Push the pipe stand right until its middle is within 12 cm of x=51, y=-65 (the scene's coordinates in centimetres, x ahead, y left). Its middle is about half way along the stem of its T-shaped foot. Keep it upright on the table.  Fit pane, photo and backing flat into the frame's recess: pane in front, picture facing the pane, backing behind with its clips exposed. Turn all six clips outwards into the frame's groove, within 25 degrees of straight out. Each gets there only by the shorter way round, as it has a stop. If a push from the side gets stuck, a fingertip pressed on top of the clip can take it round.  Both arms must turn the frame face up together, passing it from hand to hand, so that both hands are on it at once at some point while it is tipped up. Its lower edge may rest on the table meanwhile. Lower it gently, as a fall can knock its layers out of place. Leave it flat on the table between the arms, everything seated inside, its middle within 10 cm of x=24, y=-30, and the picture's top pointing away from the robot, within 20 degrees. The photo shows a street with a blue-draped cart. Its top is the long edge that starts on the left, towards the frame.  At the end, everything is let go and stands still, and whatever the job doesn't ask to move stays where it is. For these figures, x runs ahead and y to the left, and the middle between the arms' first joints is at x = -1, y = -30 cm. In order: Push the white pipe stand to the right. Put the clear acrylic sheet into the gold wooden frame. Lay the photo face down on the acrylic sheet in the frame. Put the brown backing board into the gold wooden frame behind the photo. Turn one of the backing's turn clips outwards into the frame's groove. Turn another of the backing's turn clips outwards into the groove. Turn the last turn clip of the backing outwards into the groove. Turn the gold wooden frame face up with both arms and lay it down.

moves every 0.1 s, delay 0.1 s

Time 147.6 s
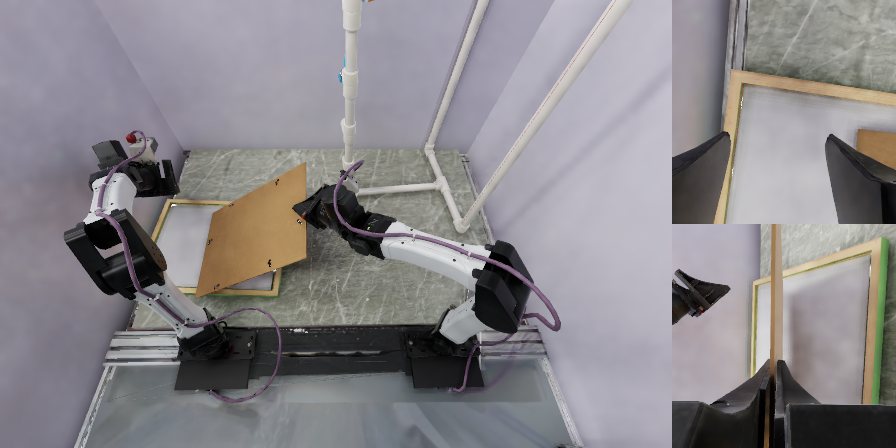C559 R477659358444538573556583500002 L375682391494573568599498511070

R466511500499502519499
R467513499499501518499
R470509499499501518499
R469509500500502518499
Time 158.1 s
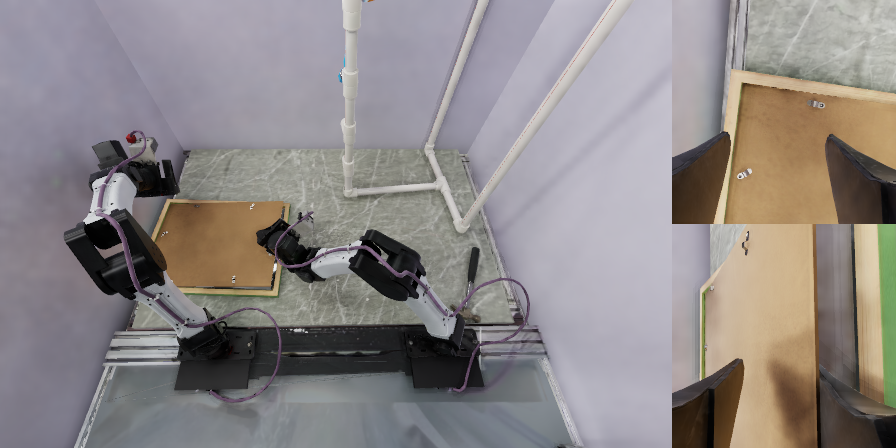C559 R448704362453538580557582495047 L375682391494573568599498512070

R515502492498500479500
R521505491497501482500
R524502492497502484500
R523493493499503486500
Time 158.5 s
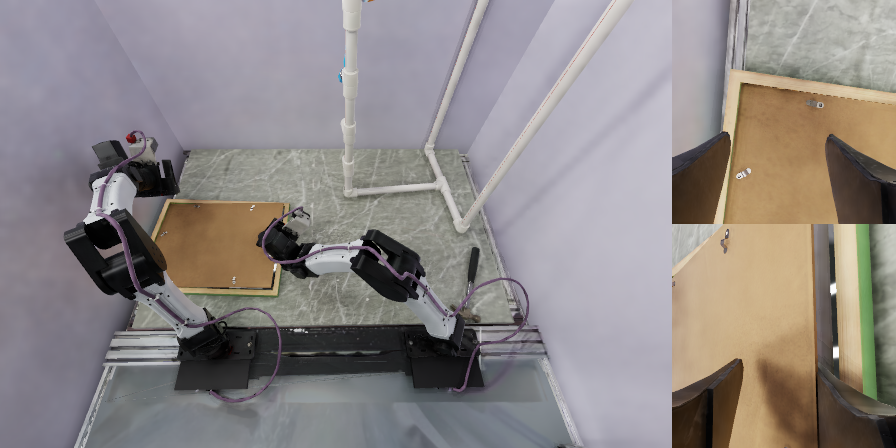C559 R450707362463548579573568493048 L375682391494573568599498512070

R525487494499503487500
R525474494500503489500
R524463494501503492500
R520466495501502494500
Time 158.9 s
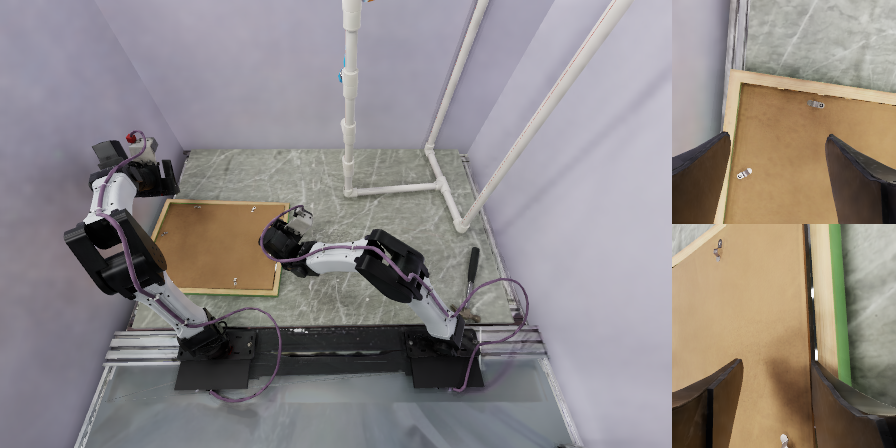C559 R455706361469551580578561491048 L375682391494573568599498512070

R514472495501501496500
R511484495500500496500
R511497494499500494500
R510500493498500494500
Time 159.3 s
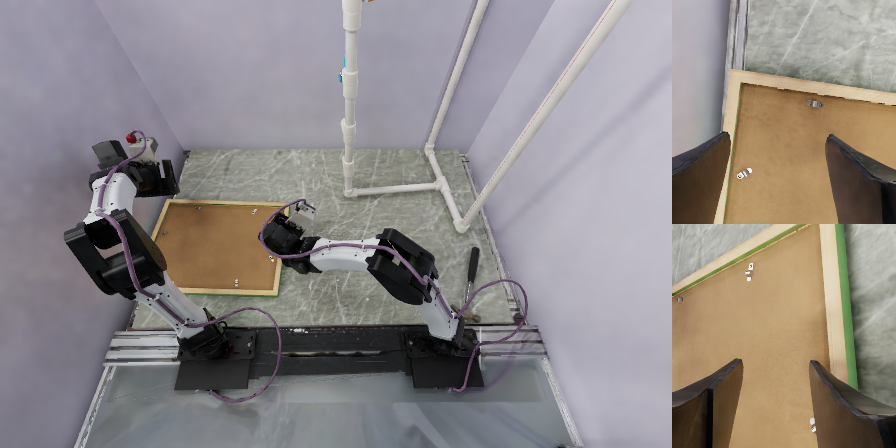C559 R457698362471549582578562490048 L375682391494573568599498512070

R509499494498499494500
R508498494499499495500
R505496495499499497500
R503496496
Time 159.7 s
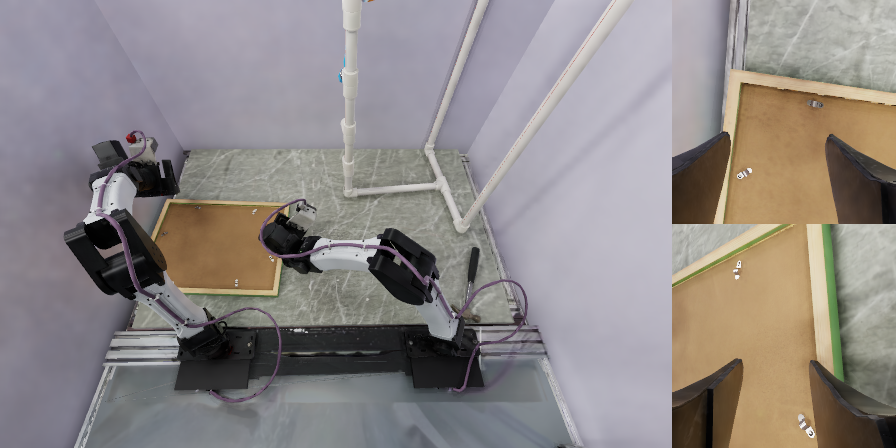C559 R459699361473551581580559490048 L375682391494573568599498512070

R502500497
R501503499
R501505499
R501505500
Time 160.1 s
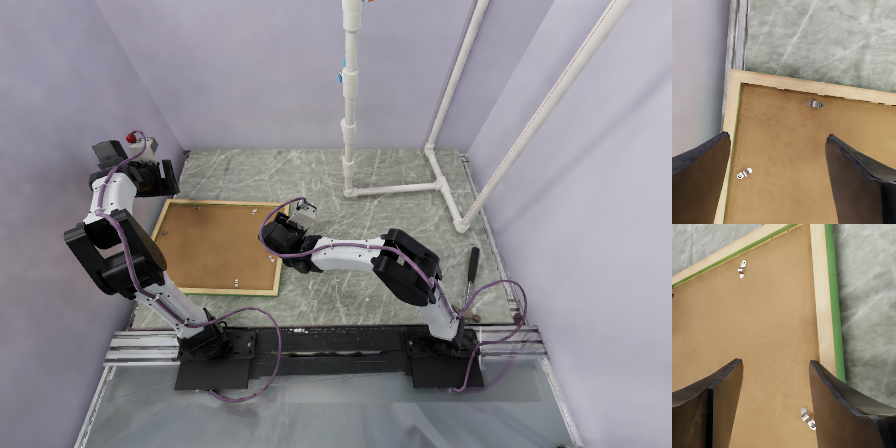C559 R459697360473551581580559490048 L375682391494573568599498512070

R500504500
R500504500
R500504500
R500504500
R500504500
R500504500
R500504500
R500504500
R500504500
R500503500
R500503500
R500503500
R511492500500500503500 L503501505496499499480
R521482500501500505500 L505503510491499498480
R531470500501500509500 L507504515487498498485
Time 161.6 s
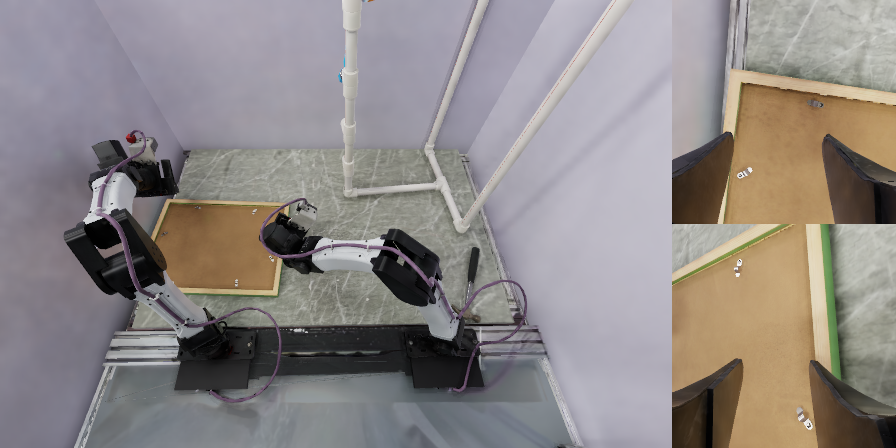C559 R461699359473552581581557490048 L374682392493573568599498512058

R518459502502500511500 L509506510489499498500
R517446506504500515500 L514516503486499496483
R519447507504500515500 L515523498483498495483
R529456502502499514500 L513526503481497495488
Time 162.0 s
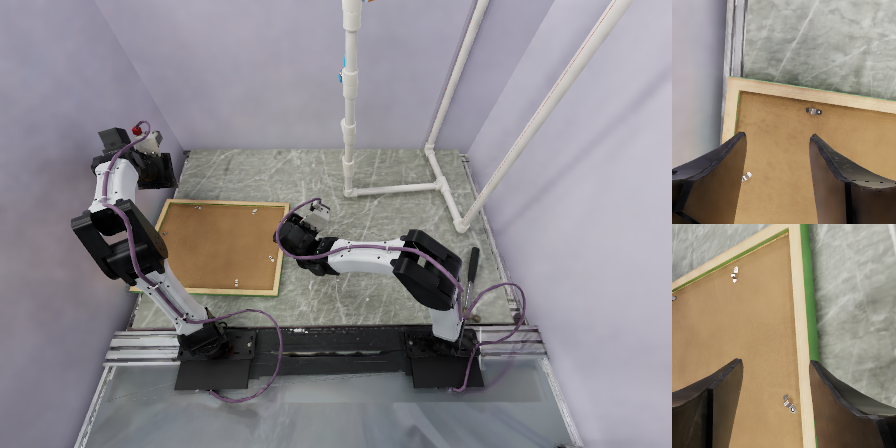C559 R468692358471550582578562490048 L375683396494579560599498512040

R522464503501499511500 L512522502485498496500
R521461503502499512500 L516525497483499496485
R521460501502499513500 L516526493482499497484
R530462498501499512500 L515527497481498497488
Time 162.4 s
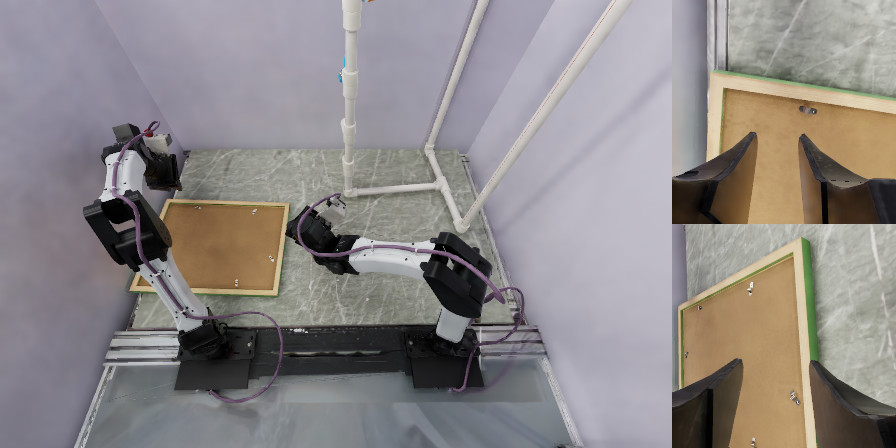C559 R477684358468547582573568490048 L377690398496587549599497514025

R522466500501499511500 L514523496485499498500
R522462501502499512500 L516528492483499497489
R523465498501498512500 L516529488482499497489
R531466496501498512500 L515531492481499498493
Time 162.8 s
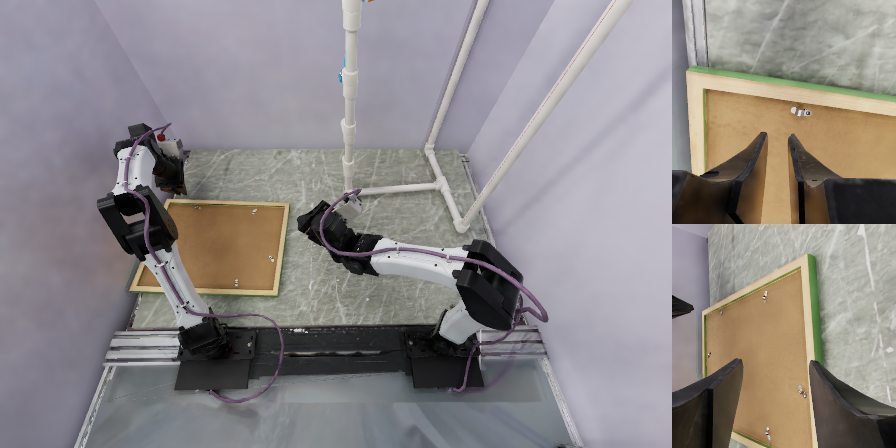C559 R485676357464543583567573491048 L380697399498593536599497514010

R523469498501499511500 L515526491484499498500
R523467497501499512500 L515524488485500498496
R524470495500498511500 L513520486487499498495
R532472494499498511500 L510517489489499499500
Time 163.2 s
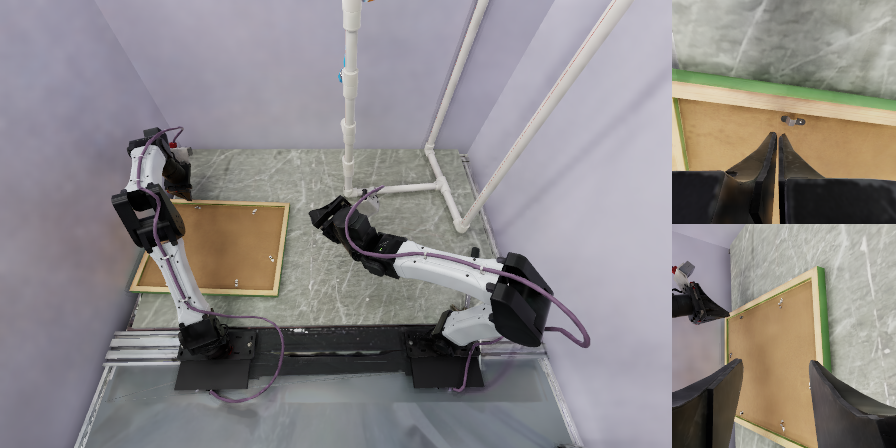C559 R493667356461538584561579493048 L382705398499597524599497514001

R525474496499499510500 L508514491491499499500
R524473494499498510505 L509510492493500499500
R524477492499498510505 L508504493495500499500
R532479491498498510500 L507500495496500500500
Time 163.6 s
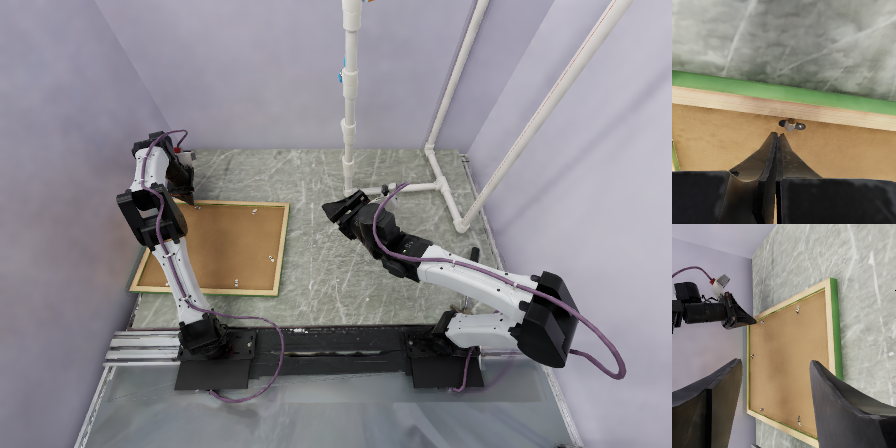C559 R501658356458532585553584494050 L383709397500598518599498515000

R525482493498498508500 L507500496497500500500
R524478492498498509500 L507500496497500500500
R524479491498497509500 L507501496
R531479490497497510500 L505501496
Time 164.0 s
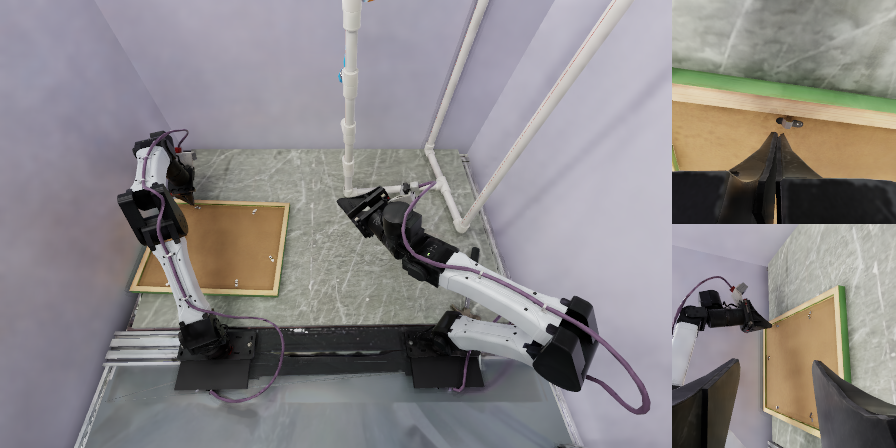C559 R510651355457528586547588495052 L383709397499598517599498515000

R524482492498497508500 L502501497
R523481490498497509500 L500501498
R522483489497495508500
R529481489496496509500
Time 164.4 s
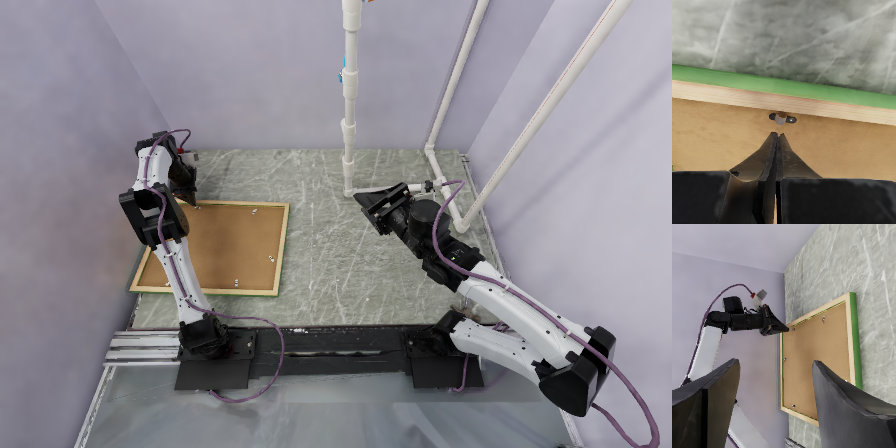C559 R520644353456523587539592496052 L385709396500599515599498515000

R522483490497496508500
R520479487498495509500
R520477486498494510500
R528471487498495511500
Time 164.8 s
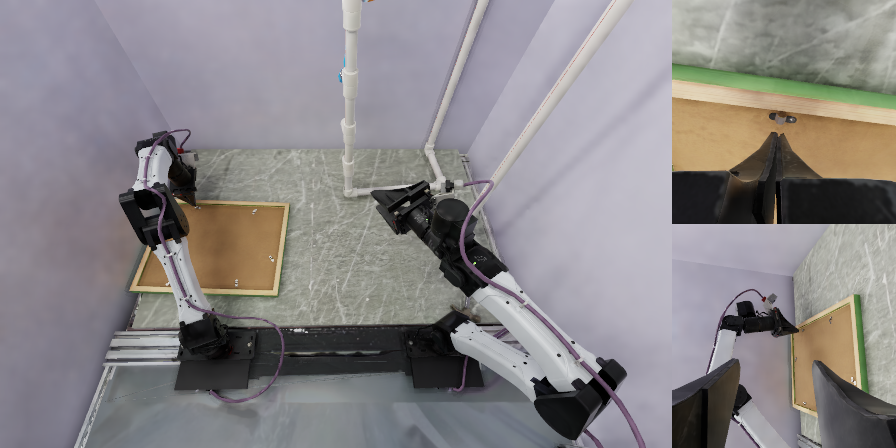C559 R529640352455522587534594494052 L385709396500599515599498515000

R521472488500496510500
R517467485501493511500
R517465483501492511500
R525461483501493512500
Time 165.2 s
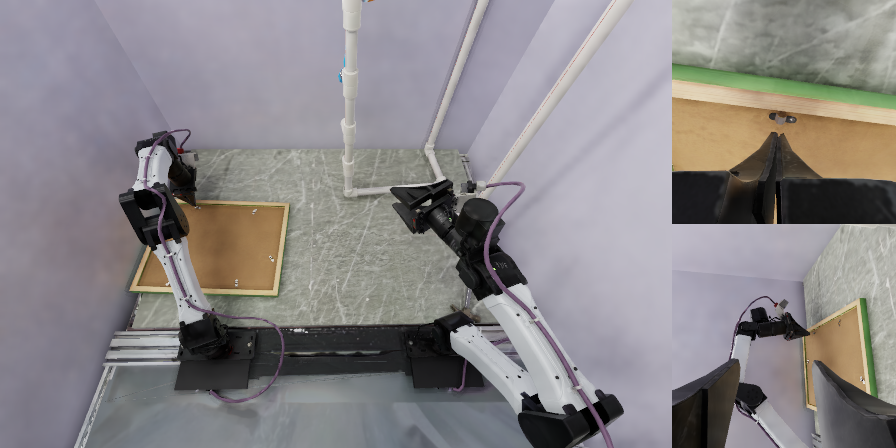C559 R539635351455519587526596493052 L385709396500599515599498515000

R518464485502494510500
R514464481503491511500
R514466480502490511500
R521464481502491512500
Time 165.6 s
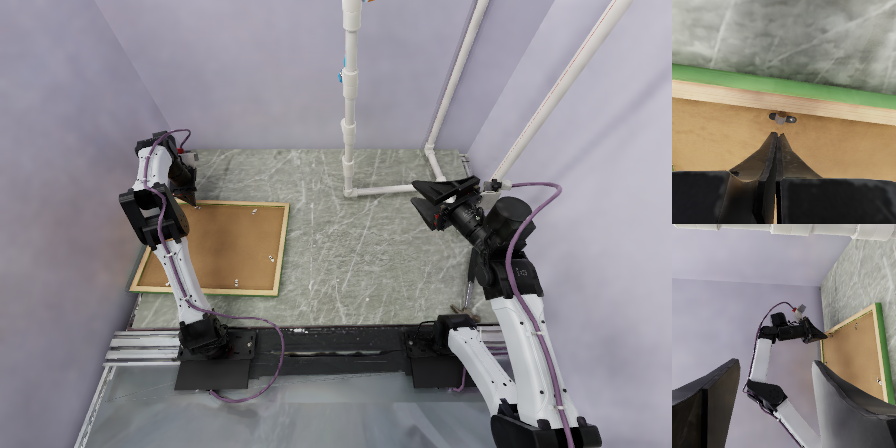C559 R548627349455514588518598494052 L385709396500599515599498515000

R515466482502492509500
R506468480502489508500
R502471480502489507500
R504474483502491507500
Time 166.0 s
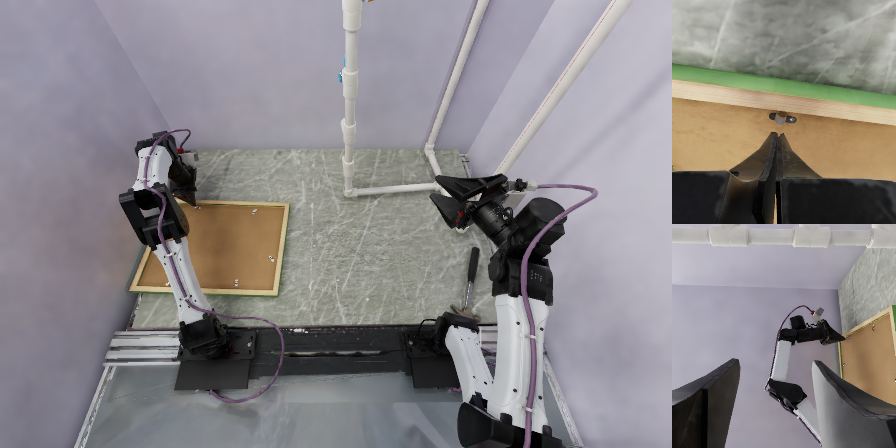C559 R557620347455508589511599496052 L385709396500599515599498515000

R506477487501493507500
R502479488501492506500
R501479489502493505500
R501478490503494503500
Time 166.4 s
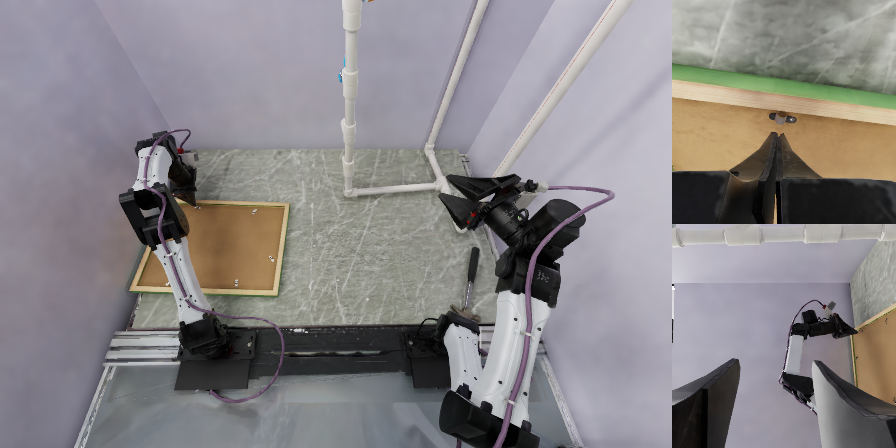C559 R560617345453507588505600495052 L385709396500599515599498515000

R501478490503494503500
R502478491504495502500
R502479491504495502500
R500482492503495501500
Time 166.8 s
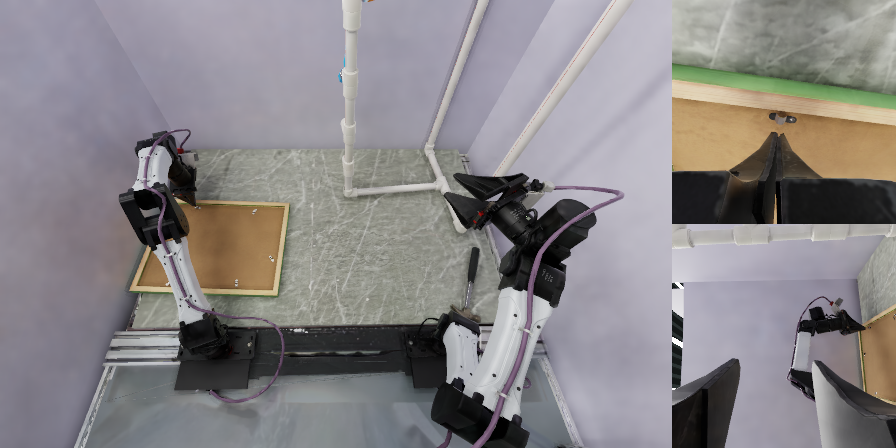C559 R563615344452505587502600495052 L385709396500599515599498515000

R497483493503495501500
R496485494503496500500
R496486494503496500500
R496486494503497500500
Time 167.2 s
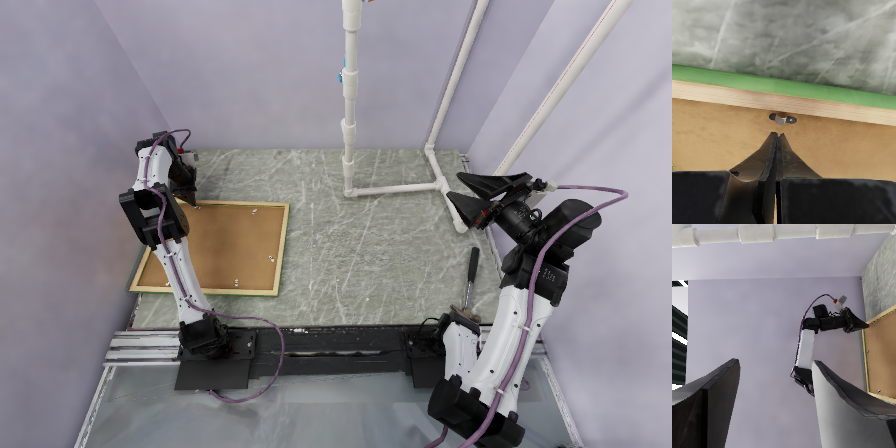C559 R563614343451504587501600496052 L385709396500599515599498515000

R496487494503497500500
R497488495502498499500
R499492497
R500497499
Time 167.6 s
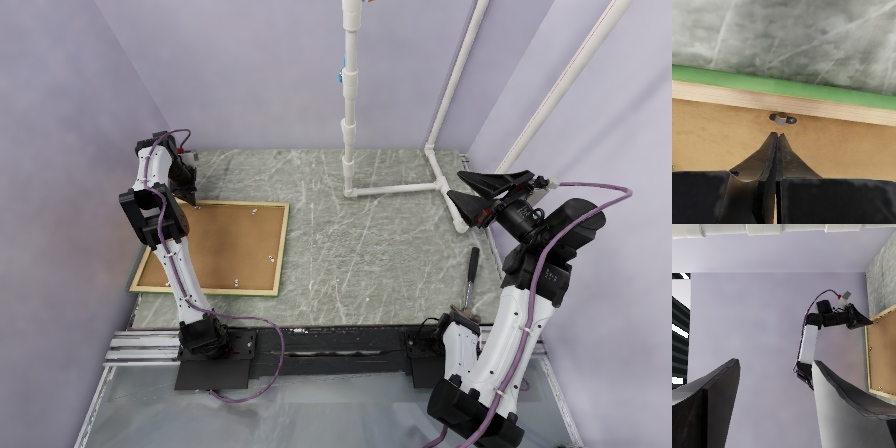C559 R562611342449502586501600498052 L385709396500599516599498515000

R501502501
R501504502
R501504502
R501504501
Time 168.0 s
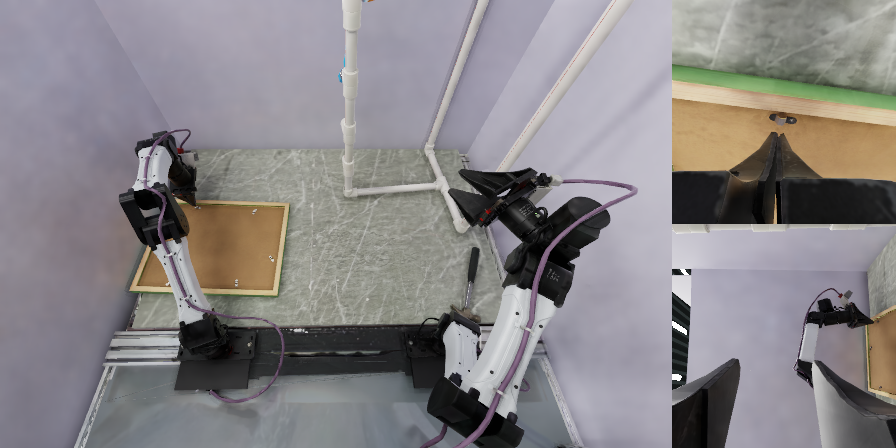C559 R562610342448502585502600499052 L385709396500599516599498515000

R501503501
R500503500
R501502501
hold
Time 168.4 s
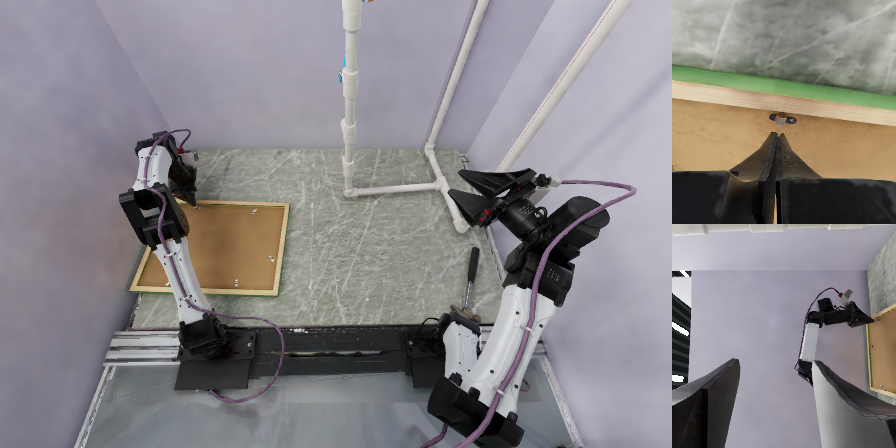C559 R562610342448502585501600498052 L385709396500599516599498515000

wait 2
L502510500499500498500
L504519501498500496500
L504523500497500496500
L504521499497500496500
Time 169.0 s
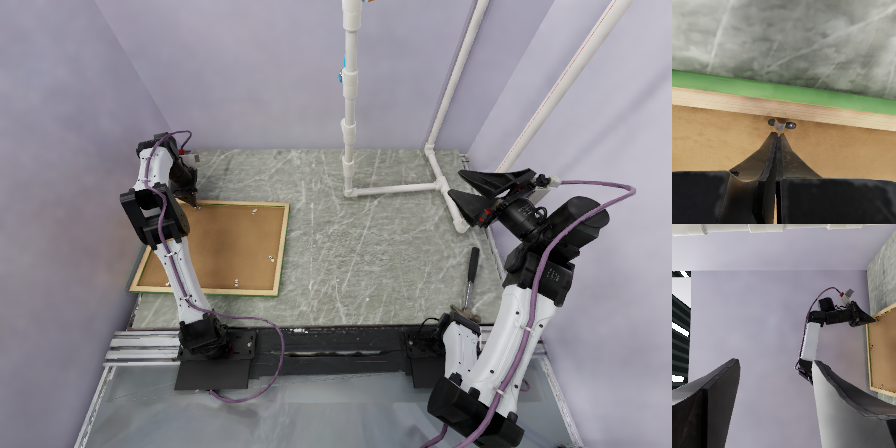C559 R562610342448503585501600498052 L385712396501599514599497515000

L505525493494501496500
L507538486490501495500
L508543483488501495500
L509542485490509494500
L509542487491517493500
L510542489492524492500
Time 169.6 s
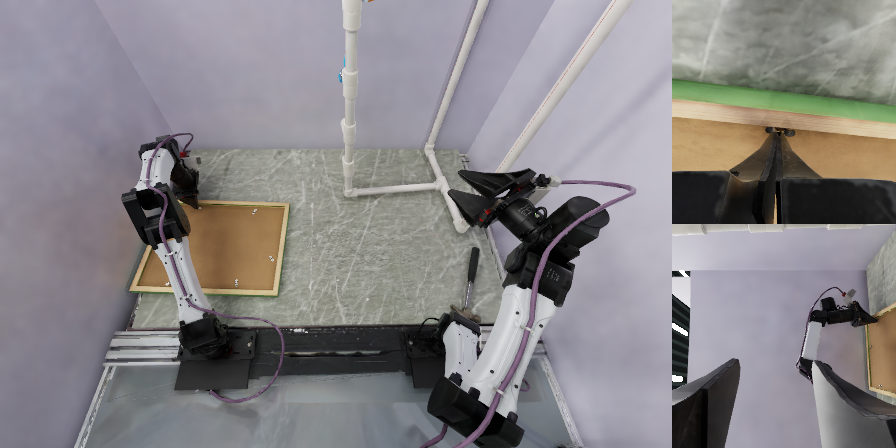C559 R562610342448503585501600498052 L385713396501599513599497514000

L510542491493528492500
L511542490493530492500
L511542490493531492500
L512542490494532492500
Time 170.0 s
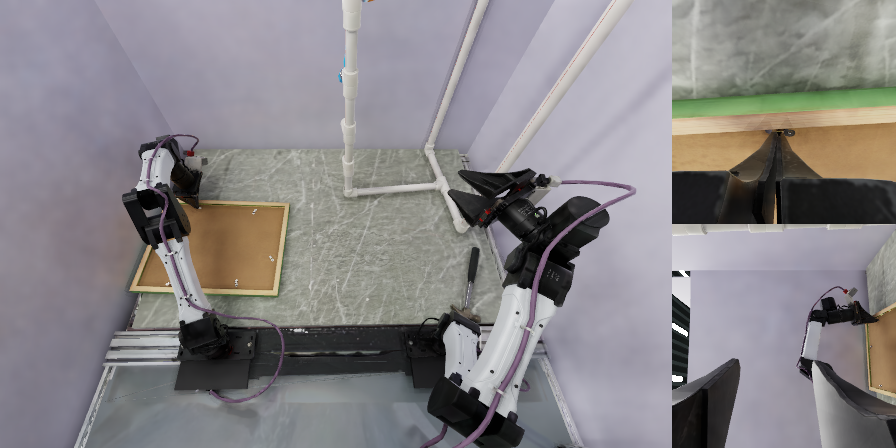C559 R562610342448503585501600498052 L386713396507599514599495490000

L513542490494533492500
L513542490494533492500
L514542490493533492500
L515542489493533492500
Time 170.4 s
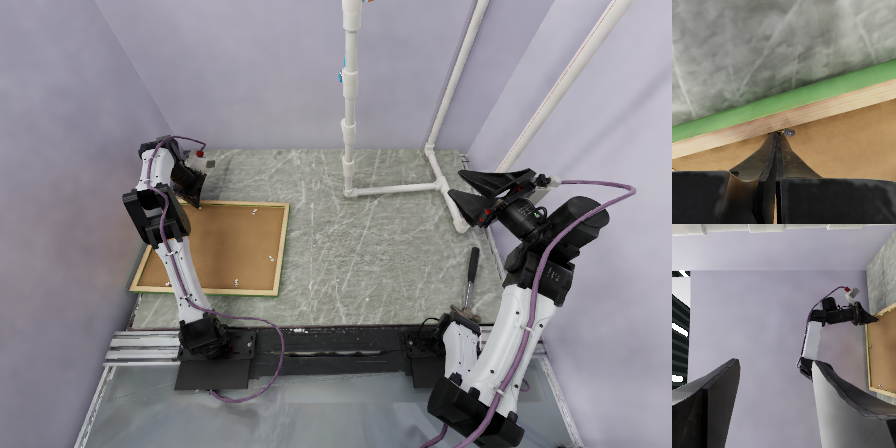C559 R562610342448503585501600498052 L386713396513598514593493464000

L515542489493534492500
L516542488494534492500
L517542488493534492500
L517541487493534492500
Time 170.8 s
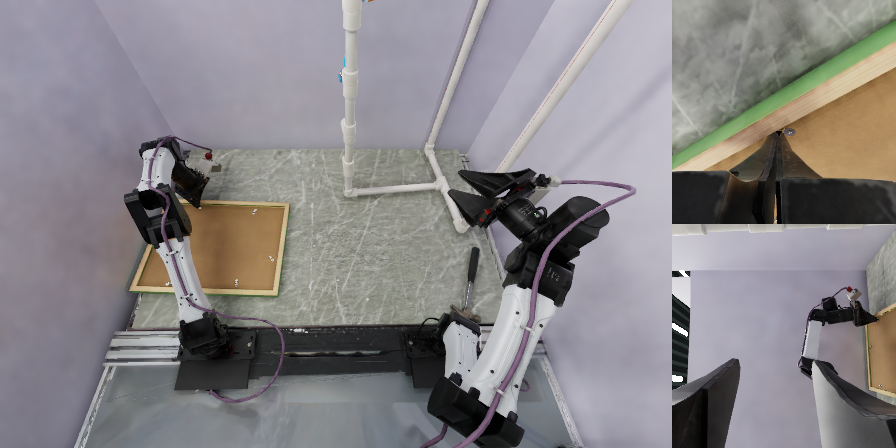C559 R562610342448503585501600498052 L386713397517598511579493440000

L518541487493533492500
L518541486493533491500
L519540486493533491500
L519540486493534491500
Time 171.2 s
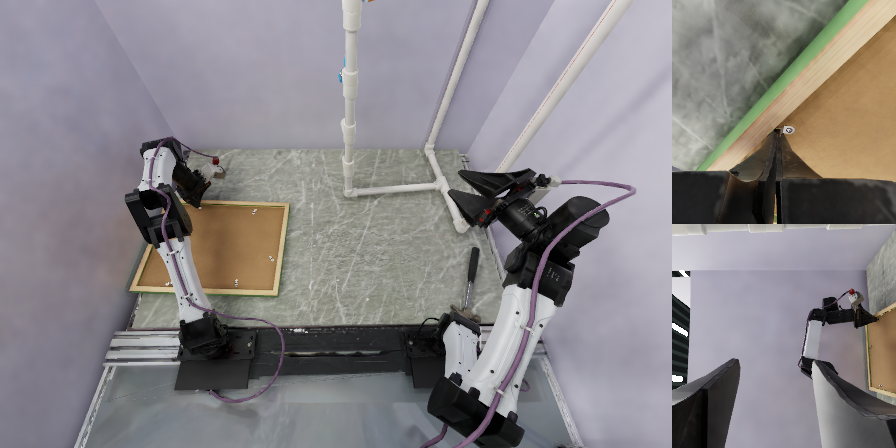C559 R562610342448503585501600498052 L387713396519598507560494420000

L520540486493534491500
L520539485493534491500
L521539485492534491500
L521538485492534491500
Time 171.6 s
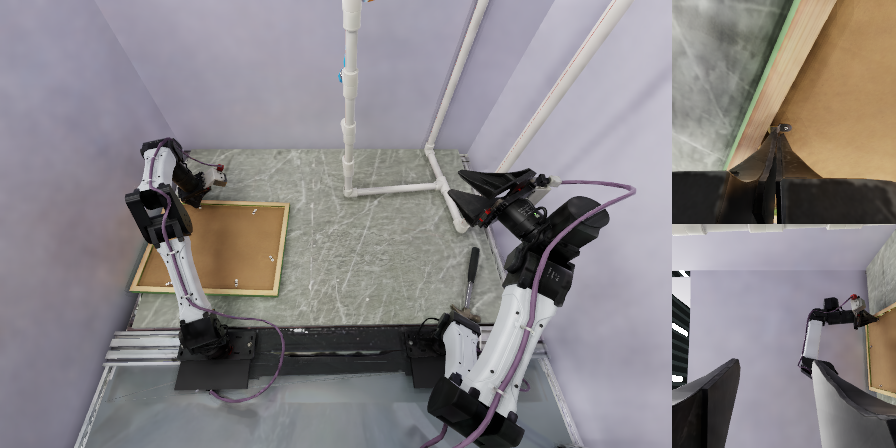C559 R562610342448503585501600498052 L387714395521598502536495407000

L522536486493534490500
L514515497498527496500
L507494508504519501500
L506486510506512502500
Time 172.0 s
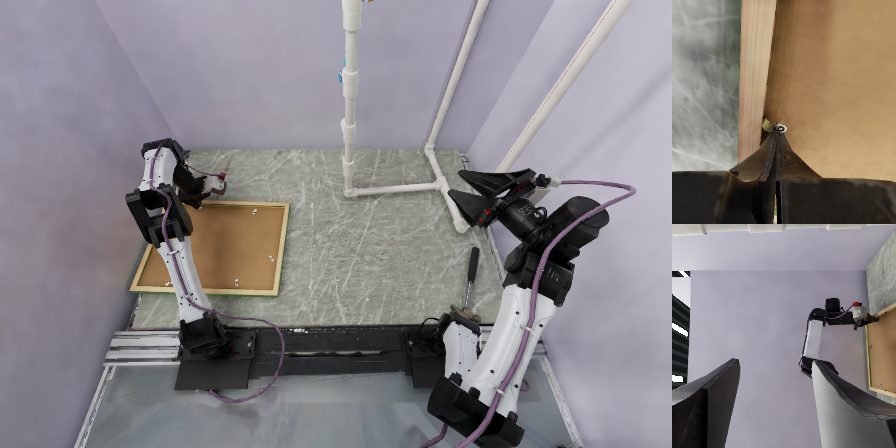C559 R562611342448503585501600498052 L387714395521598498512495401000

L506477512508508502500
L506478510507506501500
L506478510507505501500
L506479510506505501500
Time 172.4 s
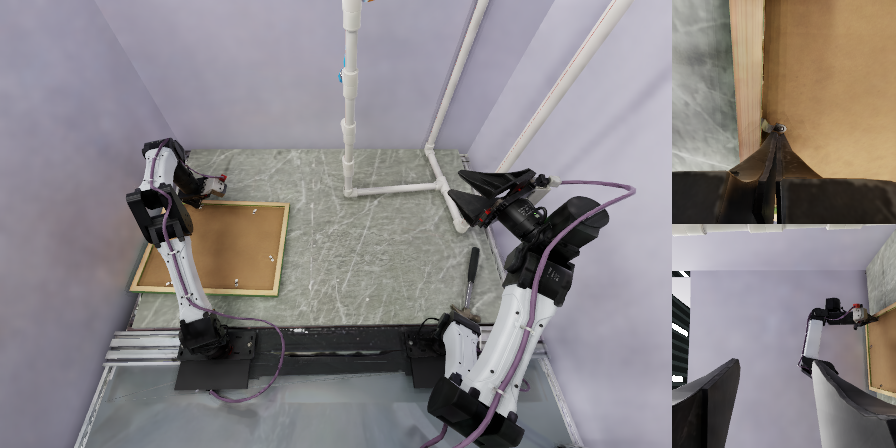C559 R562611342448503585501600498052 L387714395520598497507495400000

L506479509506505501500
L506479510506504501500
L506479510507504501500
L506479510506503501500
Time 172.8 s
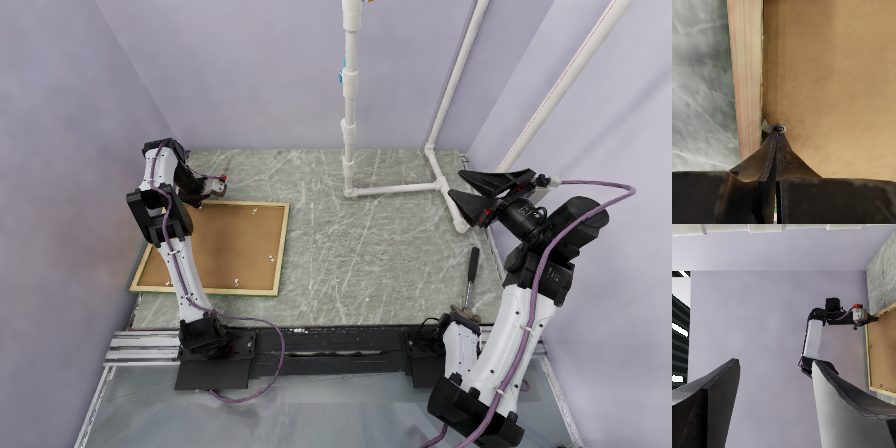C559 R562611342448503585501600498052 L387714395520598497506496400000

L505481509506503501500
L503487505504501500500
L500496498
L497502495498498499500
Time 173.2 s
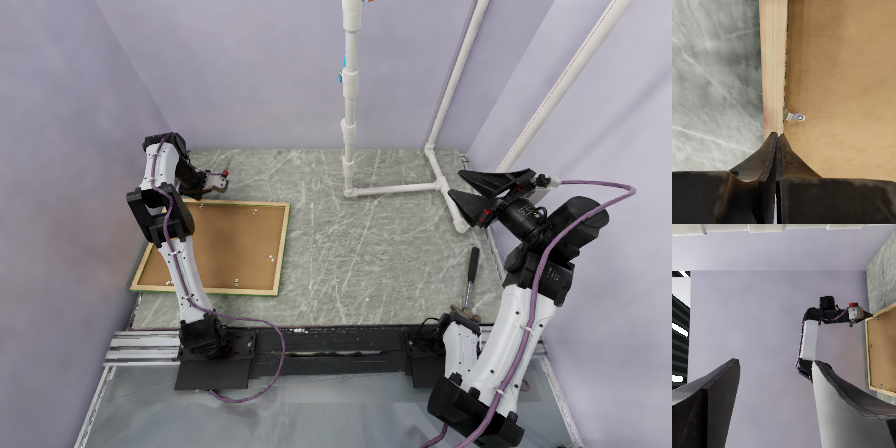C559 R562611342448503585501600498052 L389708399518598503501503400000

L497505494497498499500
L498505494497498499500
L498505494497498499500
L498505494497498499500
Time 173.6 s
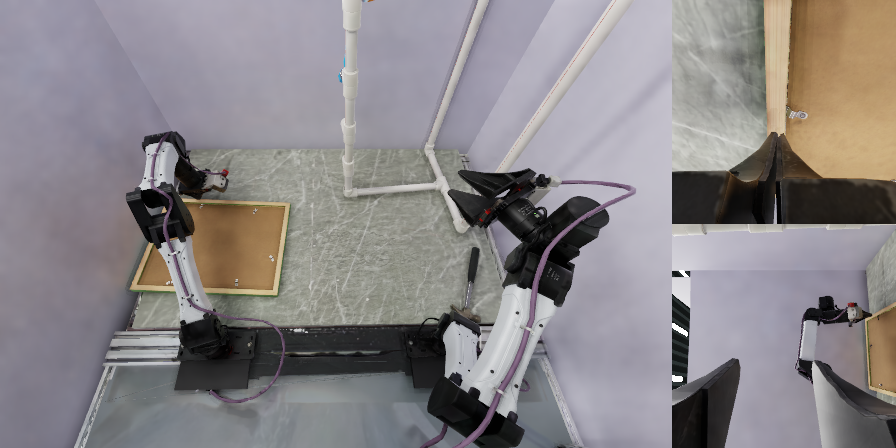C559 R562611342448503585501600498052 L389707400518598505501504400000

L498505494497499499500
L498505495
L499505497
L500505498
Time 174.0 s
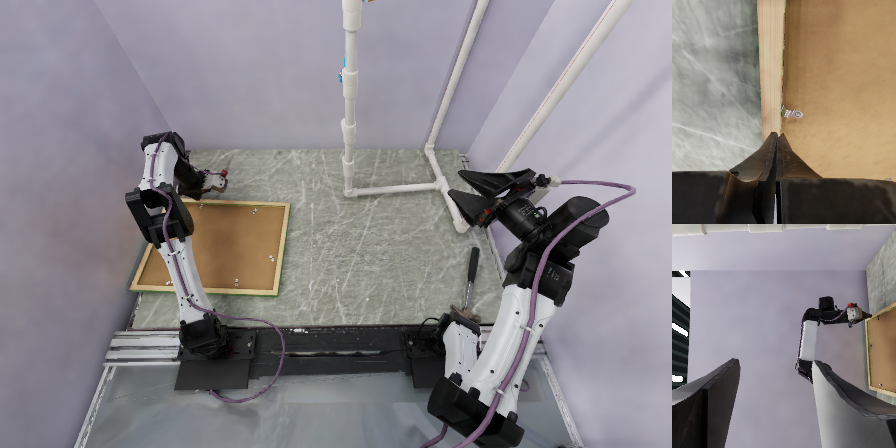C559 R562611342448503585501600498052 L389707398518598503502503400000

L500504500
L500504500
L500504501
L500504501
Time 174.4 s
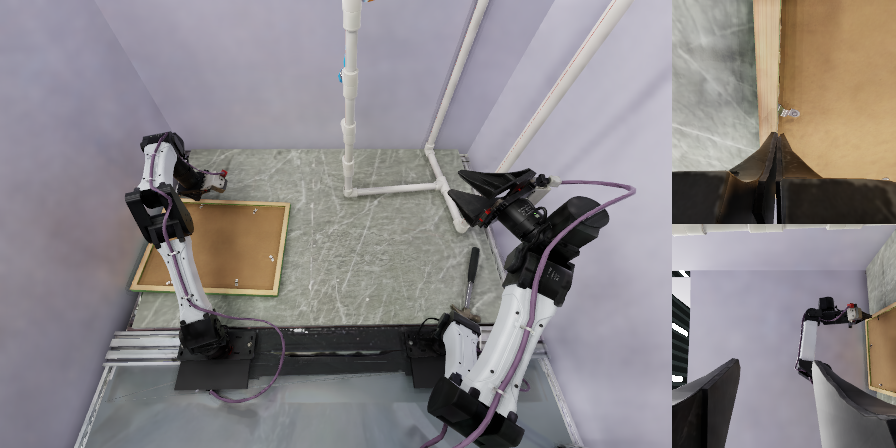C559 R562611342448503585501600498052 L389707398519598503502502400000

L500503501
hold
hold
hold
